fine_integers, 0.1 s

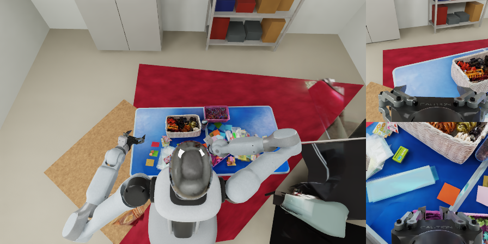R 335 -144 106, 25 18 -95, 64 -77 2, 28. L 417 316 242, 77 -24 -59, -30 -95 -1, 101. Camera -117 35 1432, 46 -2 -89, 0 -100 2
33549,-14393,10610,-28371,-10381,-4532,2811,41677,31648,24233,26565,-4128,13530,10100

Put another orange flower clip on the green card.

33306,-17666,10606,-29126,-8836,-4447,2744,41677,31648,24233,26565,-4128,13530,10100
